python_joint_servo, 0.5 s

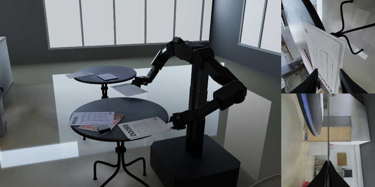R joints 19 65 33 -74 18 -56 -36, 300 -446 59, 84 55 0, 0 0 100, 2. L joints -6 -67 -18 85 -62 16 58, 314 381 52, 24 -76 -60, -4 61 -79, 35. Camera 983 1690 791, -32 -88 -34, -94 34 0
right.servo_j([0.326, 1.134, 0.584, -1.285, 0.319, -0.970, -0.627])
right.gripper.move(0.002)
left.servo_j([-0.112, -1.174, -0.320, 1.491, -1.086, 0.273, 1.016])
left.gripper.move(0.035)

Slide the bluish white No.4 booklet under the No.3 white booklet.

right.gripper.move(0.000)
left.servo_j([-0.108, -1.219, -0.294, 1.598, -0.878, -0.106, 0.915])
left.gripper.move(0.027)
